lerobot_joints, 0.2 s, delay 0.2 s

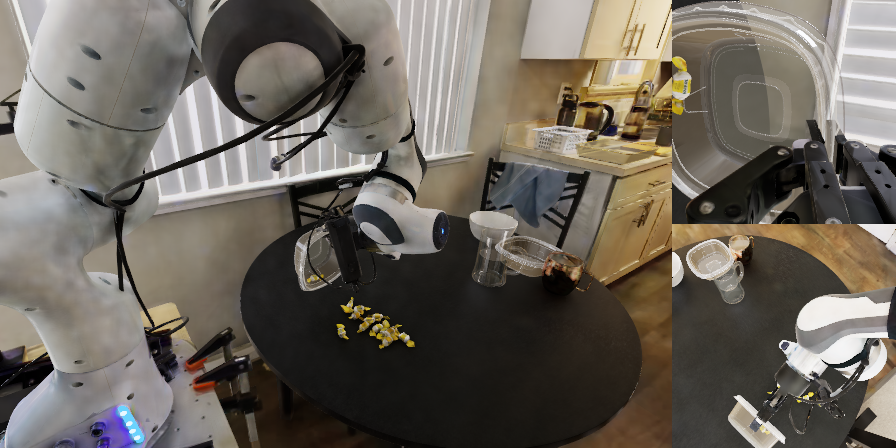R joints -54 42 51 -125 44 122 -52, 485 178 197, -15 93 -34, -12 33 94, 9. Camera 51 -508 583, 52 75 -41, 82 -57 1
{"j1.pos": -54.5, "j2.pos": 41.6, "j3.pos": 50.8, "j4.pos": -125.5, "j5.pos": 43.5, "j6.pos": 121.7, "j7.pos": -51.5, "grip.pos": 10}

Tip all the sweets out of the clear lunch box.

{"j1.pos": -49.8, "j2.pos": 46.9, "j3.pos": 52.1, "j4.pos": -127.3, "j5.pos": 50.8, "j6.pos": 126.5, "j7.pos": -55.4, "grip.pos": 10}
